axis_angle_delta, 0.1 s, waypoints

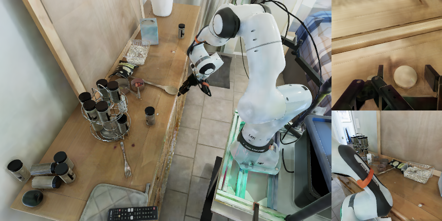R 444 -355 102, 58 30 -76, -14 95 27, 63. Camera 169 579 1074, 24 -60 -77, -93 -37 0

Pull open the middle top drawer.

position: 0.2 0.3 -0.1; rotation: -0.53 0.73 0.43 1.2; gripper: 6.3
